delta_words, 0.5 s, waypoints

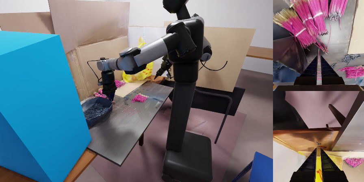R 189 630 1346, -40 89 22, -49 0 -87, 15. L -187 616 932, 1 100 -1, 61 0 79, 13. Camera 645, 0 50 87, 100 0 0

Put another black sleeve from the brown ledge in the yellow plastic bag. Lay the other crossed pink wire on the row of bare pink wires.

R left 4 down 26 away 6 tipaway 0 open 1 L left 1 down 25 tipaway 0 open 1
